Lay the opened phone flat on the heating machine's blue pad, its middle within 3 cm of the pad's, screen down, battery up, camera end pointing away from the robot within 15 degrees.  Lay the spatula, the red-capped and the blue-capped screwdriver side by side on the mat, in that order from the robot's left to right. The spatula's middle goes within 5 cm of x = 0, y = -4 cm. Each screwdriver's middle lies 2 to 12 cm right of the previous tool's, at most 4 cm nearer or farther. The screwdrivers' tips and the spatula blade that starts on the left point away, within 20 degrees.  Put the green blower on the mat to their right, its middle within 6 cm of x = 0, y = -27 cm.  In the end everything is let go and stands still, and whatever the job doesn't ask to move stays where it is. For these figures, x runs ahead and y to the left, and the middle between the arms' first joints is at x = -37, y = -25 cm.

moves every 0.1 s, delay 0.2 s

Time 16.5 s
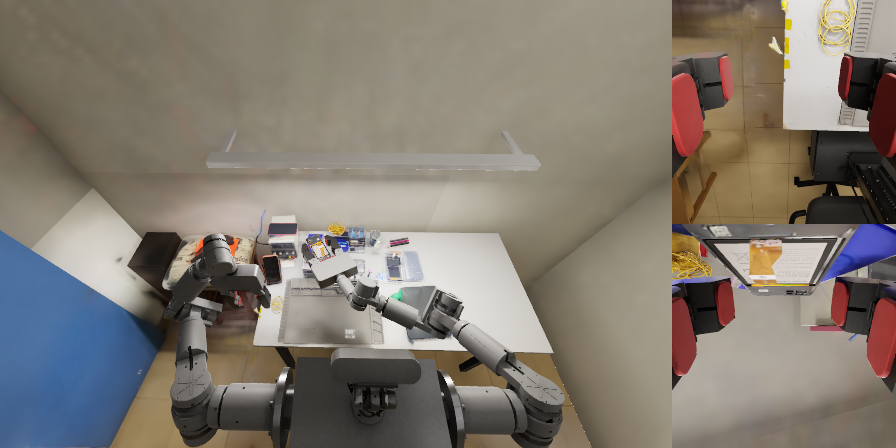C551 R474771437460537584409499458085e583727321 L410771361500600500600500494106e372708331

R500498500500500500506
hold
hold
hold
R500499500
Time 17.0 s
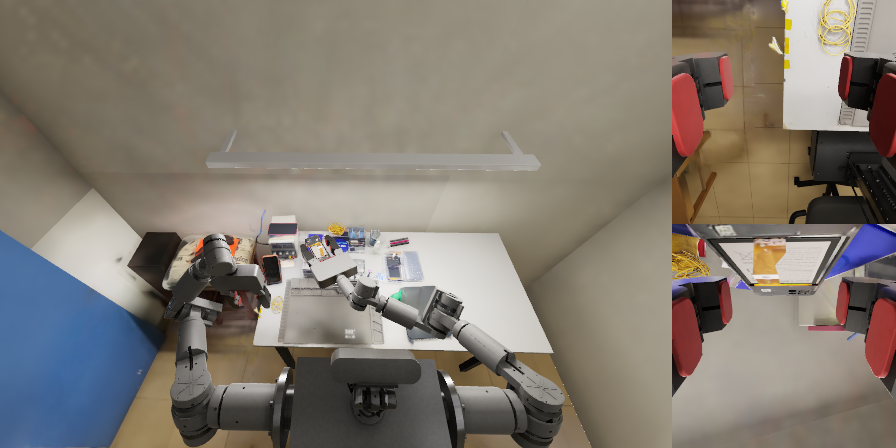C551 R474772436460537584409498458106e585727322 L410771361500600500600500494106e372708331

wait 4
R501498498e505501502
R505495491500499501500e513505504
R510494480500499502500e524509506
R516497472499499502500e530510507
R517502466498498502500e532510506
R517505467498498501500e529509504
R513506477e519506502
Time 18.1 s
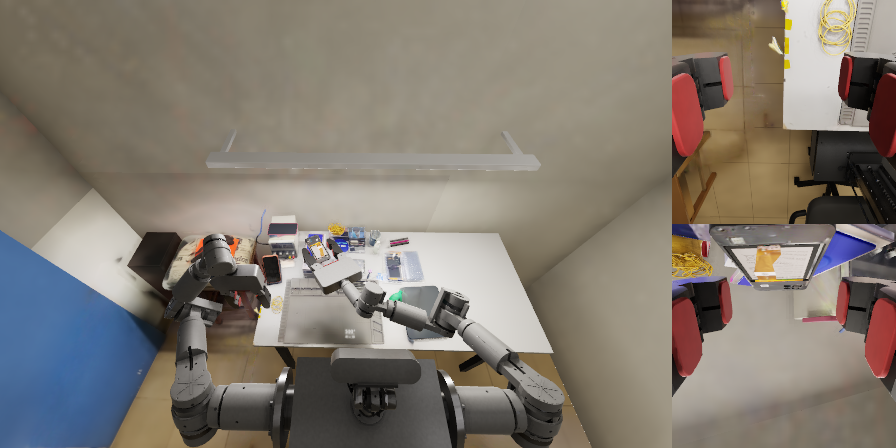C551 R478768425457536582411495455106e592730323 L410771361500600500600500494106e372708331

R506503491e509502501
R502500499
hold
hold
hold
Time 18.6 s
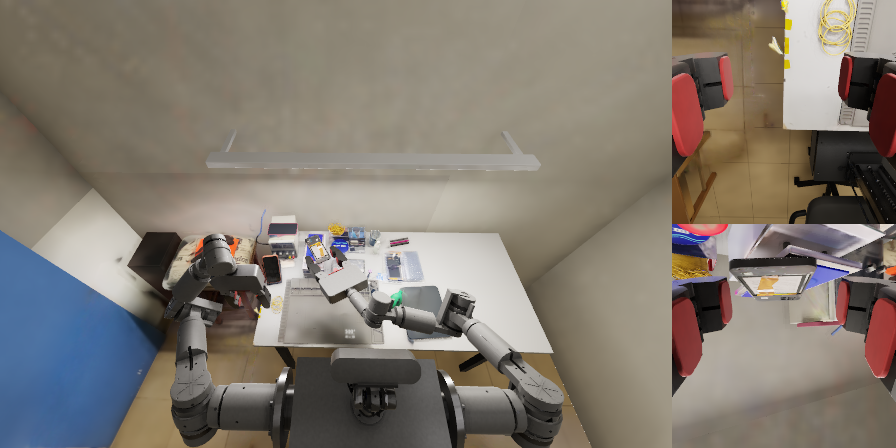C551 R481770418456537582411495454106e599732324 L410771361500600500600500494106e372708331

hold
R495501499500498501500
R490503498500497501500
R487502497500497500500
R487500495500497500500
R486499494500497500500
R486499495500497500500
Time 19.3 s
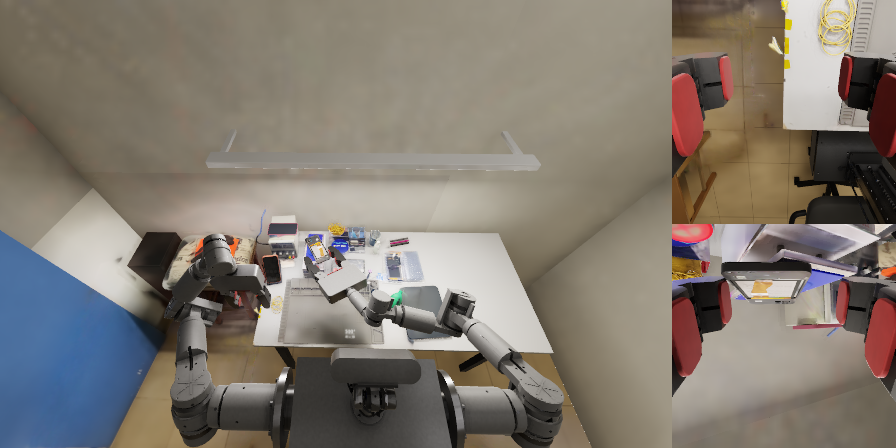C551 R478771418453537580413495451106e598732324 L410771361500600500600500494106e372708331

R486499494500496500500
R487500494500497500500
R487500495500497500500
R486500494500497500500
R492499496
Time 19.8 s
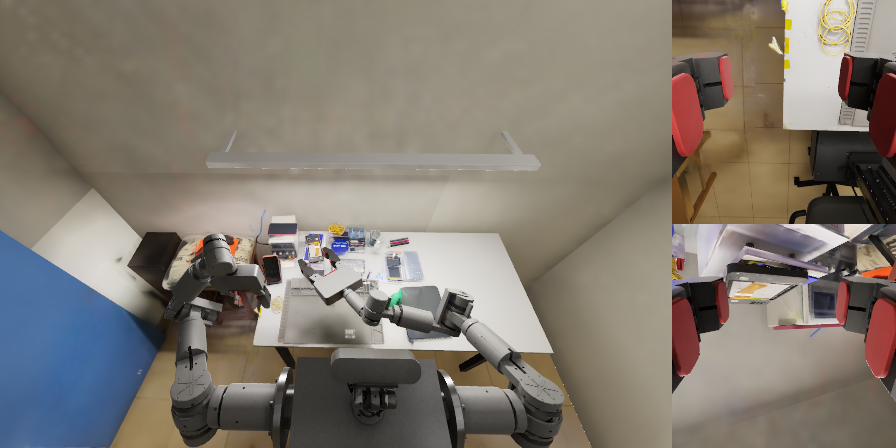C551 R470771415448537577416495446106e597731324 L410771361500600500600500494106e372708331

R497498498
R502494500
R505489500e506501502
R508475497500494500500e525491512
R513465496500489500500
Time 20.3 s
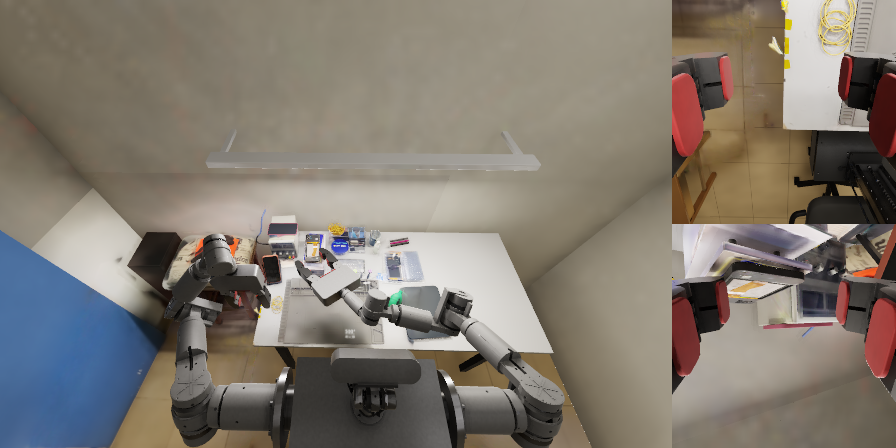C551 R468768414447537576417494444106e600727326 L410771361500600500600500494106e372708331

R519460495500487500500
R521459493500487500500
R523459492500488500500
R523459491500489500500
R514475495499493501500
